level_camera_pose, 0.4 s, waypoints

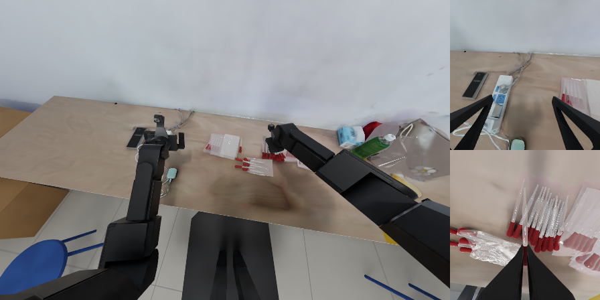R 245 583 323, 1 100 -2, 98 0 18, 5. L -247 446 335, -9 54 84, 99 13 2, 99. Base. Camera 643, -1 87 50, 100 1 0
R561646331501600498598500518005 L438612334491554584599513502099 B500500500

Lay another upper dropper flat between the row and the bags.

R562644332501600499599499517002
